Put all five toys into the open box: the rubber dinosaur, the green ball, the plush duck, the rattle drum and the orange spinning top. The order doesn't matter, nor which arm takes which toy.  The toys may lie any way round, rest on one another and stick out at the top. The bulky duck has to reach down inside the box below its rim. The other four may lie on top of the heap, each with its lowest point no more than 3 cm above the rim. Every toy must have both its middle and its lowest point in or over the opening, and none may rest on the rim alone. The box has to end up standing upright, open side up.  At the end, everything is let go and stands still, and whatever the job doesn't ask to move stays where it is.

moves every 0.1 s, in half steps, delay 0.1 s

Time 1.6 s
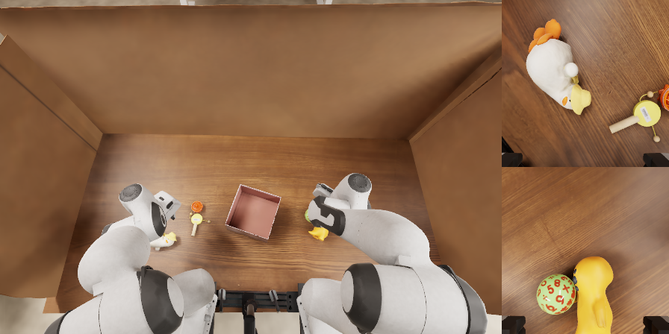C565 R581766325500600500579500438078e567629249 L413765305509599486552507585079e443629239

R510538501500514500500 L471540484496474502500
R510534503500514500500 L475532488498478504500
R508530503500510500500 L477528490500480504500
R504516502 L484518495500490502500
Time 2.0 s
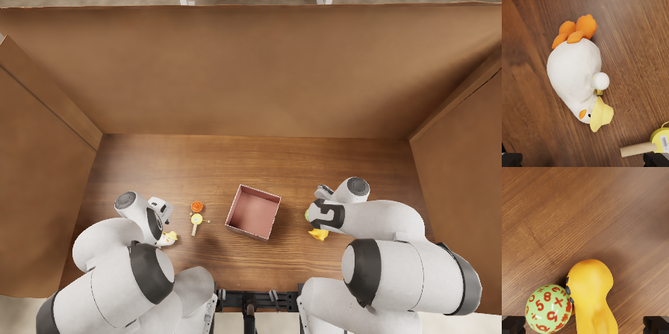C565 R582772325500600500573500432078e569630258 L409772302510598485538510592079e439629247

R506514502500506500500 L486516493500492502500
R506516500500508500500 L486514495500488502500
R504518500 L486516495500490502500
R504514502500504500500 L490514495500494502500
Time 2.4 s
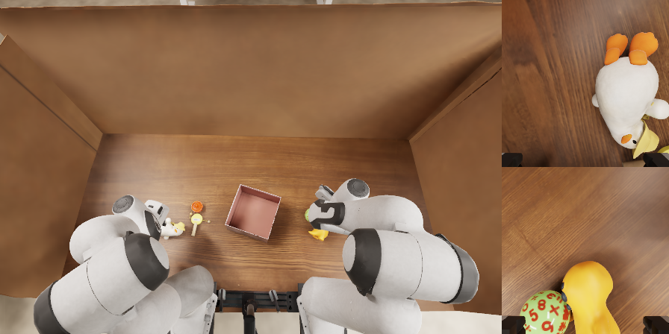C565 R583776325500600500570500428078e571632263 L406775300510599486530510595079e436629252

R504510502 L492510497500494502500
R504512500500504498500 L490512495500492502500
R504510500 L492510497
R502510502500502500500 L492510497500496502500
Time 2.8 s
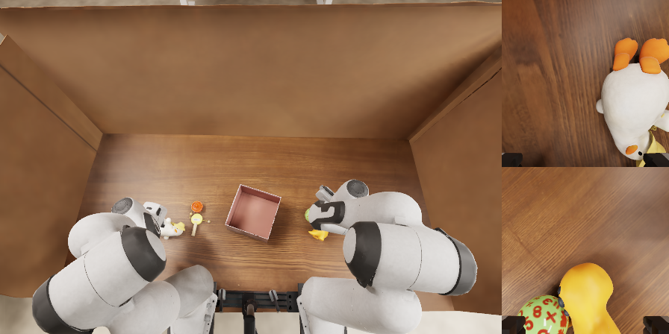C565 R584778325500600500568500426078e571632266 L405777299510599486525511596079e434630254

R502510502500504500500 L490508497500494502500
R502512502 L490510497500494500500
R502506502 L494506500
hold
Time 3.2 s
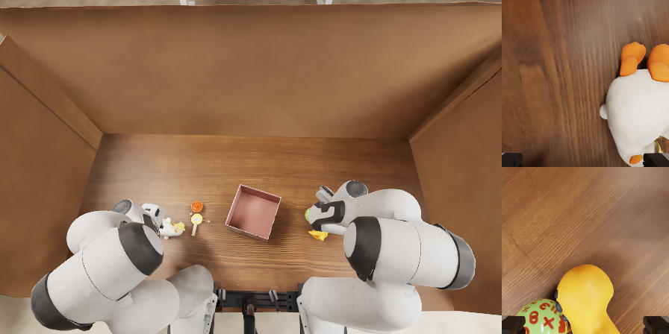C565 R584780325500600500566499425078e572633268 L403779299510599486522511597079e432630256

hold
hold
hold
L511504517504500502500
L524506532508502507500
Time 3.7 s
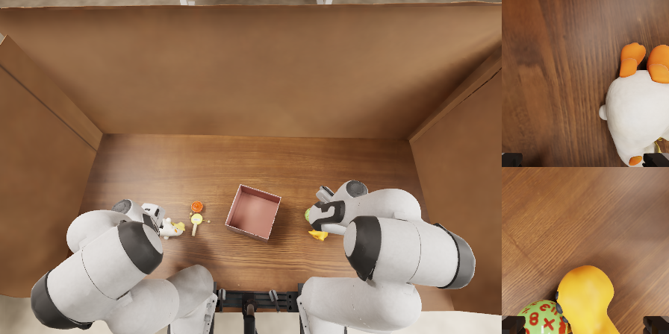C565 R584780325500600500566499425078e572633268 L403779299510599487522511597079e432630257

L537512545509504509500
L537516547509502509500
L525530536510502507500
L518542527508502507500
